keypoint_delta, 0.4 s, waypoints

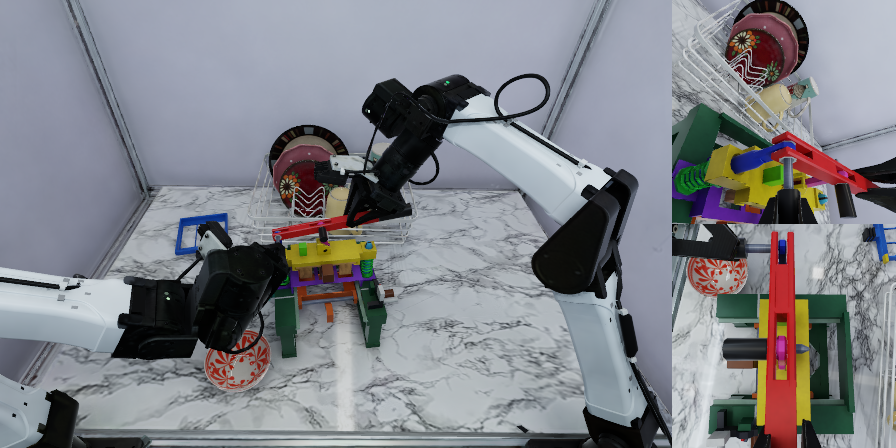R 35 398 490, -55 83 -7, -14 0 99, 16. L -91 420 426, 24 23 94, 53 -84 7, 13. Camera 652, 1 64 77, 100 -2 0

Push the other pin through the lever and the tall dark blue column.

R500501500498499516502499485 L501500509489511500502489502
